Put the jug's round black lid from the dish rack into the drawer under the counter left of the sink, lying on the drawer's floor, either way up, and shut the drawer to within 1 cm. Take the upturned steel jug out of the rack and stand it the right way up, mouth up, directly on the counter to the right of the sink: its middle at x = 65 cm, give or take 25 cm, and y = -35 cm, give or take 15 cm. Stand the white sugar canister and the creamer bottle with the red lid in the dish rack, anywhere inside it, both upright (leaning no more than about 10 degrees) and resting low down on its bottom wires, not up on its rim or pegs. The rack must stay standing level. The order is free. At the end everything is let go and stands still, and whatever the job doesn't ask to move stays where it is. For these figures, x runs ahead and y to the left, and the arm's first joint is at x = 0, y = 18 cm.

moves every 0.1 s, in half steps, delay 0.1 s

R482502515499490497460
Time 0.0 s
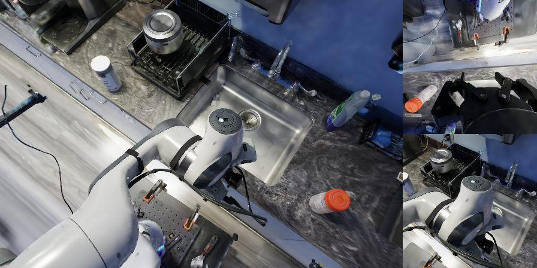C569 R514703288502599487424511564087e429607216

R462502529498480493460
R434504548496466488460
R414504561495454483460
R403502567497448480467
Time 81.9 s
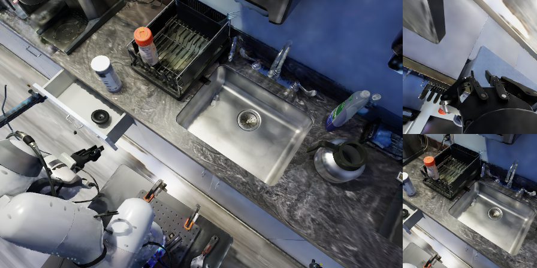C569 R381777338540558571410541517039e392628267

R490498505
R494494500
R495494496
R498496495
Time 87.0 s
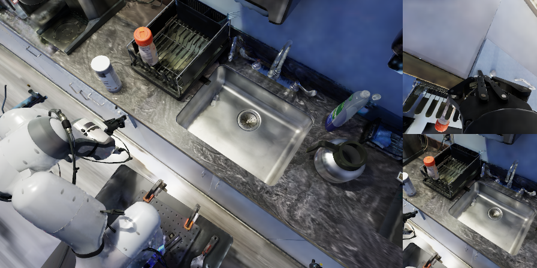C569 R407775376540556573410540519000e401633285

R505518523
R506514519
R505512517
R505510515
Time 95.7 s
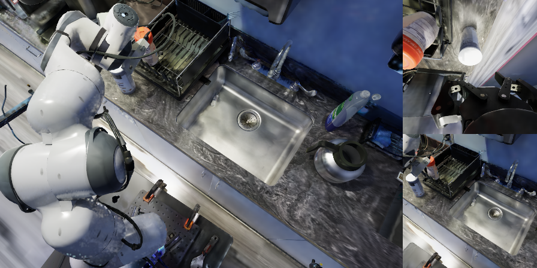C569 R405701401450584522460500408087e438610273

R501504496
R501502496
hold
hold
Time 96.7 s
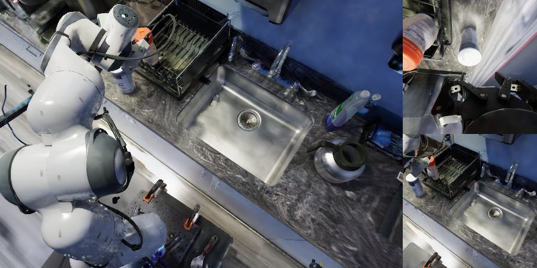C569 R405701400450584522459500409087e439610272

R529506491500526500500
R533504486500530500500
R533504484500530500500
R532502482500532500500
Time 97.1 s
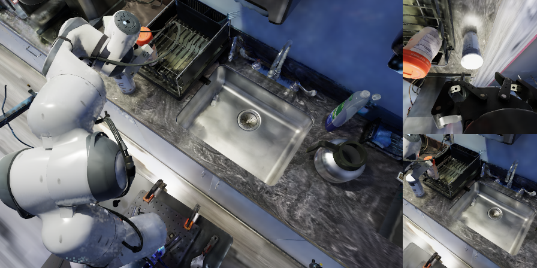C569 R410702400454584529448501415087e439609270

R532502482499532502500
R532504482499532502500
R530514487499532502500
R526524492499532502500
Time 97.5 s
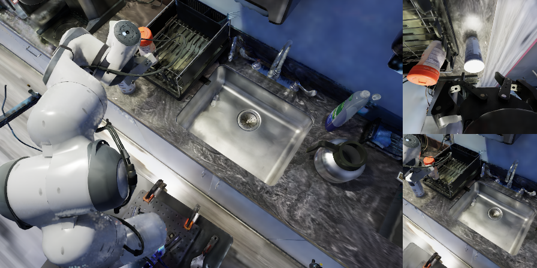C569 R415703399459584536434501425087e441607266

R506544506500522500500
R489560519498514499500
R476568530499506502500
R472572541
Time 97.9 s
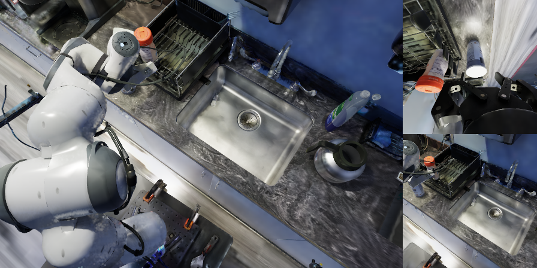C569 R416708398464584540426501432087e440607265

R473570546
R475564551
R475558553
R477556553
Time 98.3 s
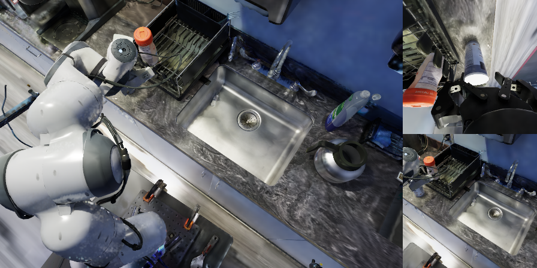C569 R413717401464584540425500434087e437610272

R480542544
R485530535
R490518528
R493510525
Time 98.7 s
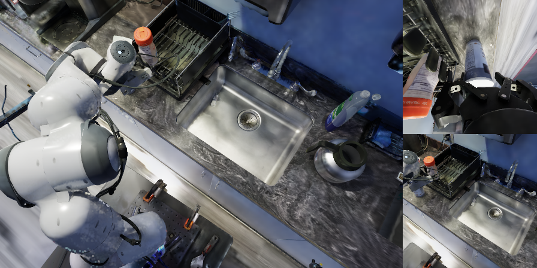C569 R411722404465584540425500434087e434612276

R496506522
R496506522
R498506518
R499508515
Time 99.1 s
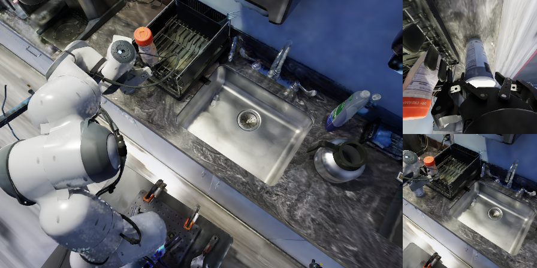C569 R410722405464584541425500433087e434613278

R499504508
hold
hold
R499496496
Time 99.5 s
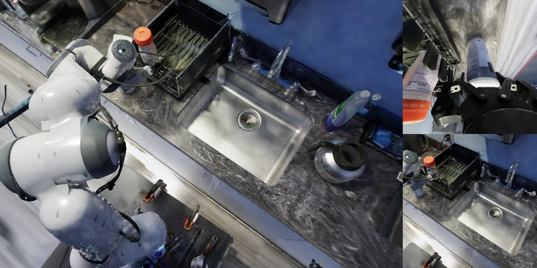C569 R410724407464584541426501433087e433614279

R500498494
R502498494
R502498494
R499498496
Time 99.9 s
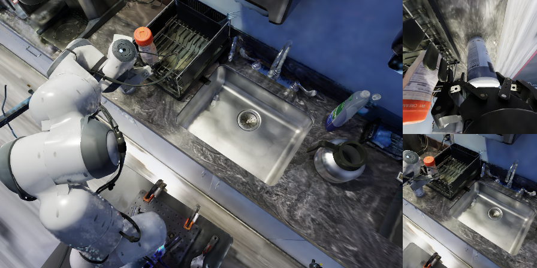C569 R410724407464584541426500433087e433614279

R499496496
R499496496
R499496496
R499496496
R499496496
R499498496
R499500496
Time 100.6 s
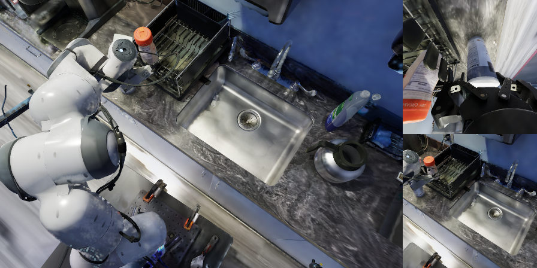C569 R410723407463583541426500433087e433614279

R499502496
R501502496
R501502496
R501502496
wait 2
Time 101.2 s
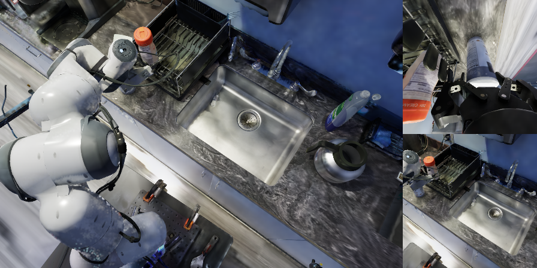C569 R410723407463584541426500433087e433614279

hold
hold
R500500500500502500460
R499500502500502500460
